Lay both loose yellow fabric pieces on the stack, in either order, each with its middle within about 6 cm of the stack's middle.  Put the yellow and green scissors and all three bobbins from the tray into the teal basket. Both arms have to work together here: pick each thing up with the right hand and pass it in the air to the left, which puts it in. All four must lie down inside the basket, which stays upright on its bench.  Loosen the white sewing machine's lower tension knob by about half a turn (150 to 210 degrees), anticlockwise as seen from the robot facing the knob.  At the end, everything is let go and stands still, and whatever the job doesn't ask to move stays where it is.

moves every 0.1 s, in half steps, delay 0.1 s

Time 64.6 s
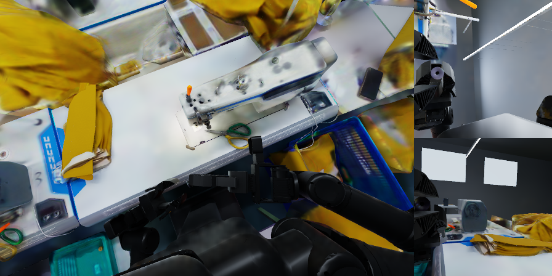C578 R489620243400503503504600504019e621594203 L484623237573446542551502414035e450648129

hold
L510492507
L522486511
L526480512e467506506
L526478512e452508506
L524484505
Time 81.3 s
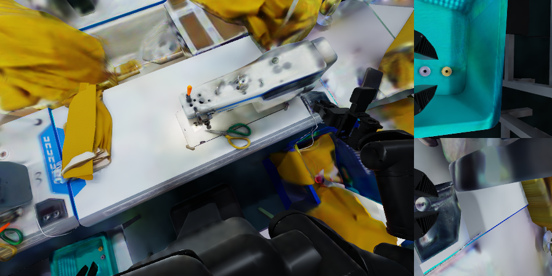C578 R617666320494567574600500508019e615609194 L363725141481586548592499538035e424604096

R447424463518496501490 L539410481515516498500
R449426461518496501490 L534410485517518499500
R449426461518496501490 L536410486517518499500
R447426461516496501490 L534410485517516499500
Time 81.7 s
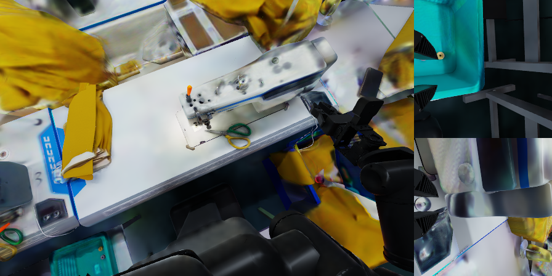C578 R605651311491556582599501511019e609609178 L372704139491578562597493523035e431591092

R447426463517494499490 L533408487517516499500
R449426463519494500490 L533410487517518499500
R448428459518496501490 L533410487517518499500
R448428459516496501490 L532412485517516499500
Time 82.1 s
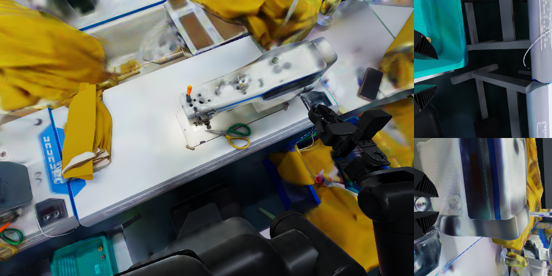C578 R595639304487548587599501514019e602608168 L379687138500570571599489510035e435584091

R469454478511498499490e477480466 L516448488508508500500
R493482496e497484489 L500486492
hold
hold
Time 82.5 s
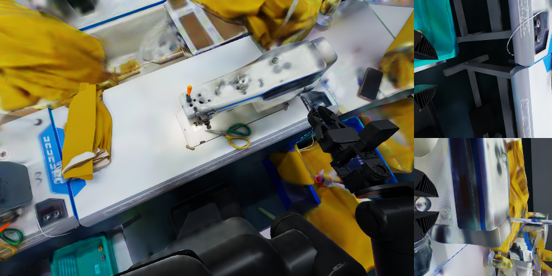C578 R590632300487542590599500515019e598606161 L382679136505566575599488504035e438580091

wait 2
R481500500499496504490e505496504
R437508502496484513490e515492511
R377518498492472527490e528490523
R323524483486460540490e537486536
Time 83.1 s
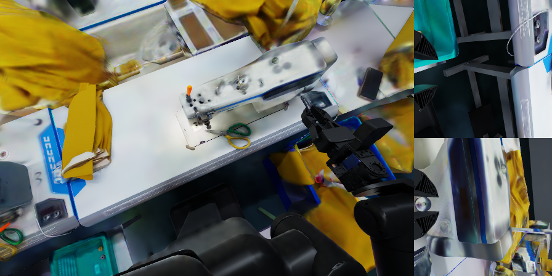C578 R578634300473543586596511524019e601604164 L382678136504566575599489504035e438580091

R286522460478452550490e546482548
R271514430470448558490e549478557
R270502398460448563490e550476563
R286488372453450565490e546476568
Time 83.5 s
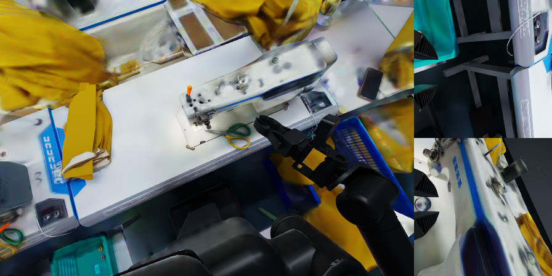C578 R537636289434539565574549547019e609601173 L382678136504566575599489504035e438580091

R314472357447454563490e542476569
R348460355443460558490e535478569
R382452366440466551490e529480568
R414452386443474543490e523484561
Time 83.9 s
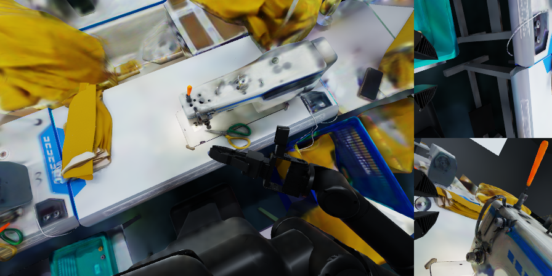C578 R498627258404516524523592530019e617596188 L382678136504566575599489504035e438580091

R440458408450480533490e516488551
R460468433461486524490e511492539
R478480462478492512490e505494525
R493492483493496504490e501498509
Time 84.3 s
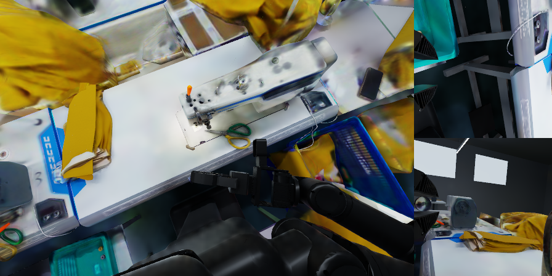C578 R489620244401503511504600505019e620594196 L382678136504566575599489504035e438580091

R497498495
hold
hold
hold
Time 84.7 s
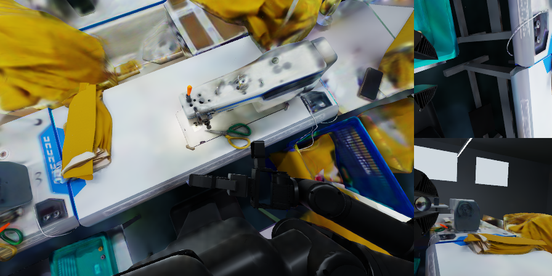C578 R489620243401503510504600504019e620594197 L382678136504566575599489504035e438581091

hold
L512506510502500499500e502508499
L541520538511504493500e511526499
L582538580522508484500e519552500
L621546625532510476500e528574504
L652538666542514471500e534594511
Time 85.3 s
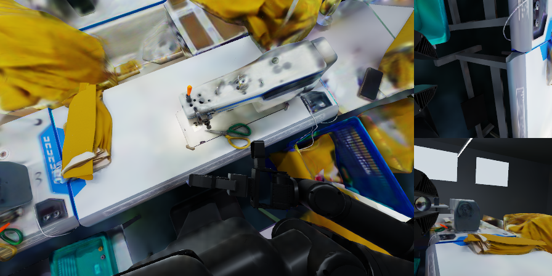C578 R489620243401503510504600504019e620594197 L396685150513555582598479498035e442590092

L672514701551520470500e538610520
L685478730559526470500e536622534
L690434740567530472500e533626548
L690388734573534474500e531626562
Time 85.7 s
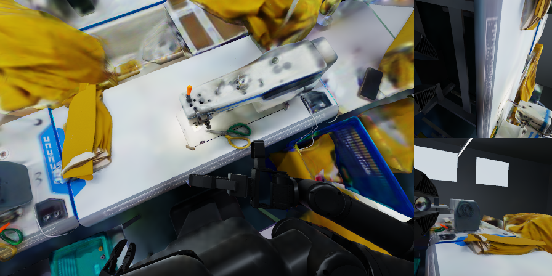C578 R489620243401503510504600504019e620594197 L429684187534522592591466475035e448609096

L681348708575536479500e528620571
L666320674574534485500e524608579
L648310631568532490500e519592581
L628316587563530492500e514576577
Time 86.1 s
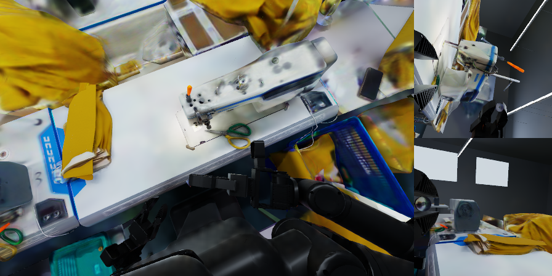C578 R489620243401503510504600504019e620594197 L468649230557467575574481436035e454633111

L602340550554526496500e508560569
L574378525540520498500e504542554
L543426509526512497500e503524532
L518470501511504499500e502510513
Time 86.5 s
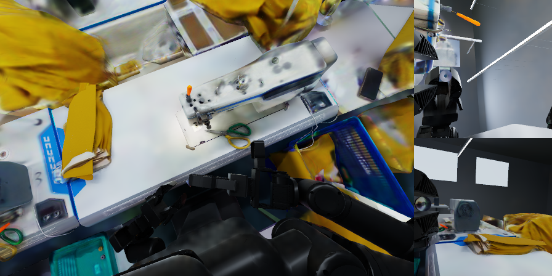C578 R489620243401503510504600504019e620594197 L483626237565447555564499424035e456642122

L507494498
hold
hold
hold
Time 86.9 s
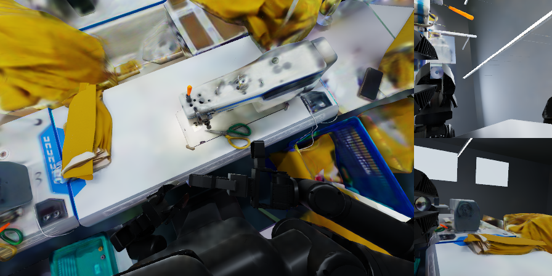C578 R489620243401503510504600504019e620594197 L484623237565446553564501423035e456644123

L509492505
L517484514
L522480517e466512508
L522480517e451516510
L521486506
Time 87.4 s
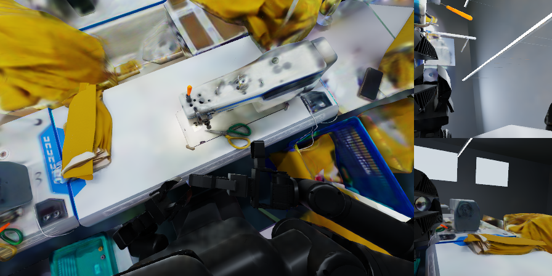C578 R489620243401503510504600504019e620594197 L488620240565446554564500423035e453645125

L515488507
L507494504500502500465e471506506
L501496502500502500465e472506504
L503500497500502500474
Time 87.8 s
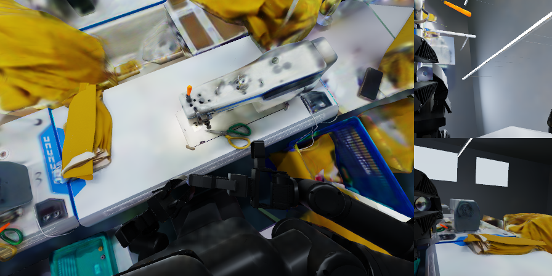C578 R489620243401503510504600505019e620594197 L490619241565446553563501423019e449646126

L501500498500500500481
L501500498500500500481
L500500500500500500481
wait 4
R500500500500500500540
R500500500500500500540
R500500500500500500540
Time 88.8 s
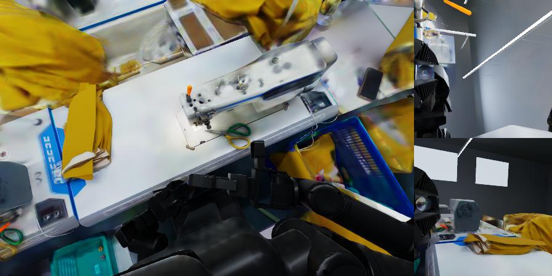C578 R489620243401503510504600504042e620594197 L490619241565446553564501423019e448646126

R500500500500500500536
R500500500500500500523
R500500500500500500514
R500500500500500500505
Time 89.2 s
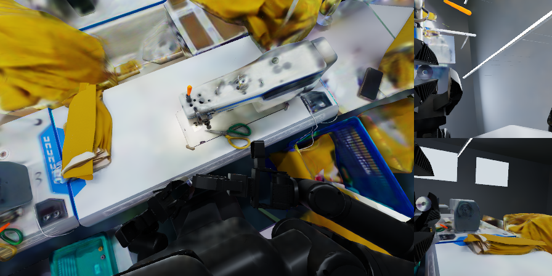C578 R489620243401503510504600504074e620594197 L490619241565446553564501423019e448646126

hold
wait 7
R503504503e500500500
R508516509506500495500e501496502
R513532519516502490500e502492507
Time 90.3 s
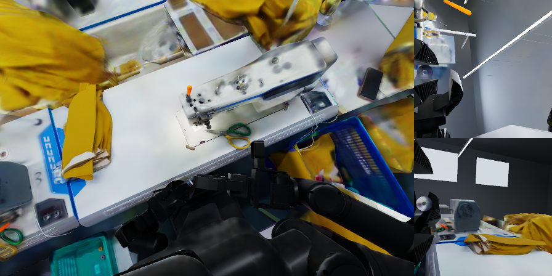C578 R490621243401504510505600506077e621593197 L490619241565446553564501423019e448646126

R521544527524502484500e503488509
R531554535529500480500e504484514
R539562543536498478500e505482516
R545566550540496472500e504482520
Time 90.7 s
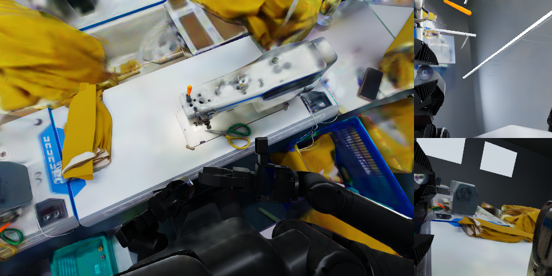C578 R495632249402515511517595527077e621591200 L490619241565446553564501423019e448646126

R551568553542494471500e506480521
R558566557547490470500e506480523
R563566559549488469500e505478525
R565560562550486467500e504478526
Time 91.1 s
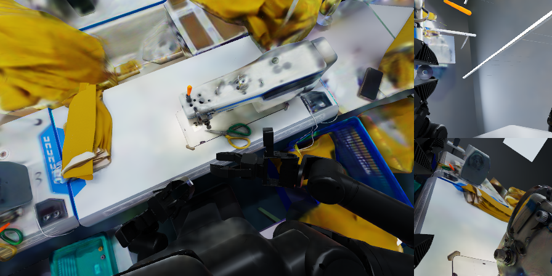C578 R506646260406532512533574558077e622587205 L490619241565446553564501423019e448646126

R567556560548482467500e503480526
R567550560546478466500e502482528
R568544558544478467500e502482528
R566538558541476469500e501482525
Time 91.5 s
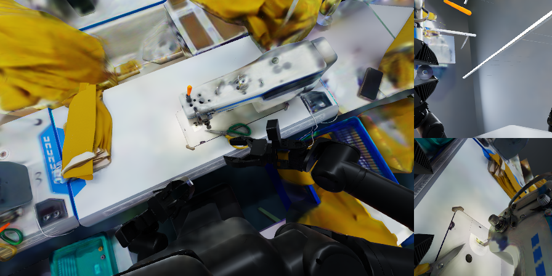C578 R520658271414550511535541584077e623583210 L490619241565446553564501423019e448646126

R565534553537476469500e501484525
R559528552534478471500e499486523
R553522546529480473500e500488519
R546516539524482478500e499492516
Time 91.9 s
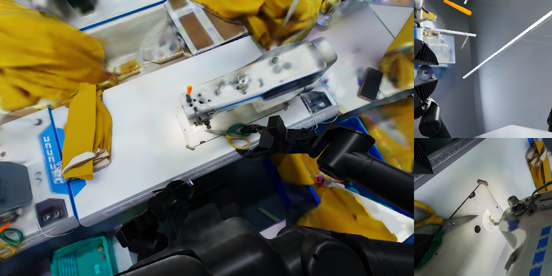C578 R531664280423563511527516595077e623581214 L490619241565446553564501423019e448646126

R538512535520484483500e500494515
R527508527514488488500e498494512
R516504517509494492500e500496506
R508500509e499498502
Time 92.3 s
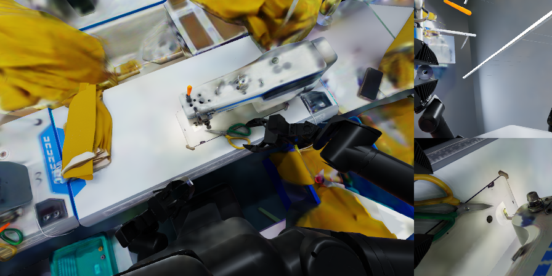C578 R537667285430570512518501598077e623579217 L490619241565446553564501423019e448646126

R503498505
R503496505
R501496504
R501496504
R501498504
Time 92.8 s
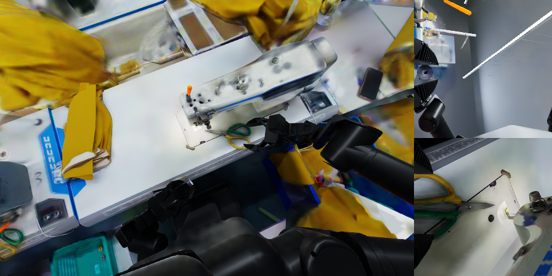C578 R538667285430571512517500598077e623579217 L490619241565446553564501423019e448646126

hold
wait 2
L494518498496500501490e496496493
L478570495480496504490e489482474
L453644483457490510490e477462447
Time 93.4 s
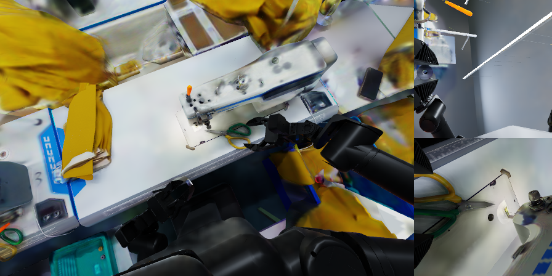C578 R538667286430571512517500598077e623579217 L488624241565449556564498424019e446643122

L424708456438486517490e465440424
L393750411426484523490e454420413
L363766360416482527490e442400411
L412660400449490518490e463436449
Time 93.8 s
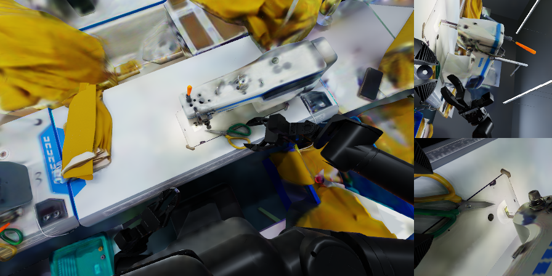C578 R538667286430571512517500598077e623579217 L467671225561493579575474439019e438631109

L396648368447492522490e458428454
L340672300430488531490e437396447
L378624345449492524490e452422464
L373588340453494523490e453424477
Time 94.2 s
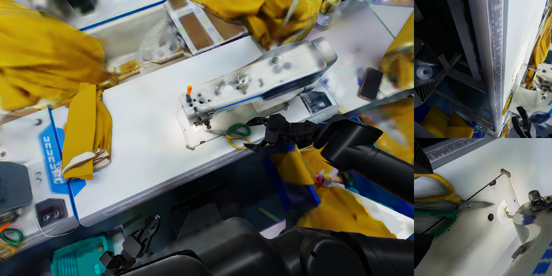C578 R538667286430571512517500598077e623579217 L443699195554532578583467456019e428613099

L322584295442494532490e432400481
L367558346457496524490e451428489
L377526370463500524490e454436499
L346516354460500529490e442424505
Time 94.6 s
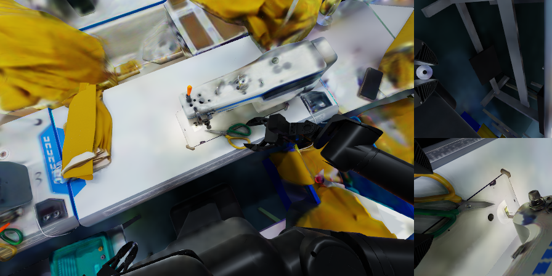C578 R538667286430571512517500598077e623579217 L418710167544560566590470467019e419600097

L328504353459500531490e437426514
L375492397470502522490e454446515
L425492444483502514490e472470510
L470496476494502506490e488488505
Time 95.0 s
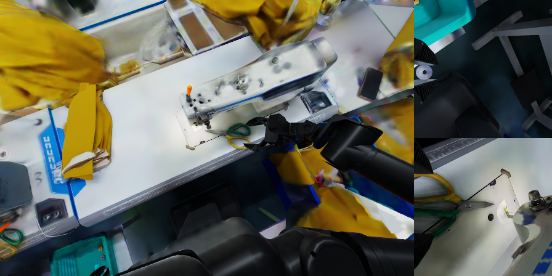C578 R538667286430571512517500598077e623579217 L389710143531582549594481472019e409588099

L492500491
hold
hold
hold
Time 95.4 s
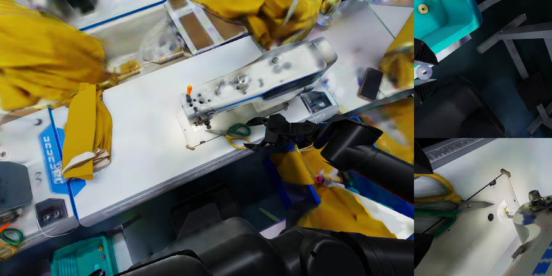C578 R538667286430571512517500598077e623579217 L388710142530582548594481472019e409588099

hold
L482510497499490504490e507508498
L440536486498468514490e528534490
L402568464495442524490e555568483
L398594450494424525490e572596489
L424606454497422518490e572608503
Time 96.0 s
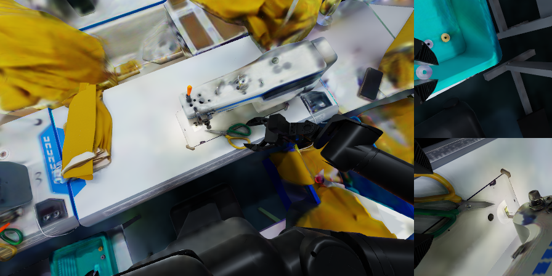C578 R538667286430571512517500598077e623579217 L370722135499586550600496509019e416598098

L462604465498434508490e560600514
L488574486499458502490e537570516
L500532500502484501490e516530509
L499506502
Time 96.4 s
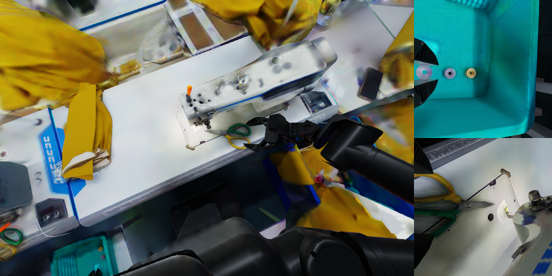C578 R538667286430571512517500598077e623579217 L366737130480587546592500539019e425612099

hold
hold
hold
R498502501500500500491 L502514501
R493506502500500500491 L502526501
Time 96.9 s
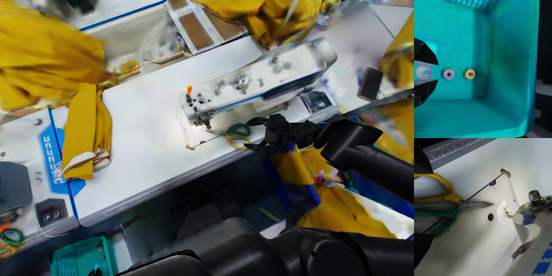C578 R538667286430571512517500598077e623579217 L365737130480587546592500540019e426614099

R491506501500500500493 L502524501
R487512500498498499480 L502524501
R483520501498498499482 L502526501
R487516500498498501486 L501520502
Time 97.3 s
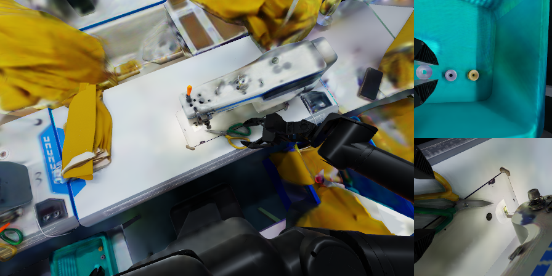C578 R535669287430571512516499599057e622580221 L366743130480587546592500540019e425619102

R492518498498500501491 L501516502
R494524498498500499495 L502520501
R493526496 L502520501
R495528496 L502518501
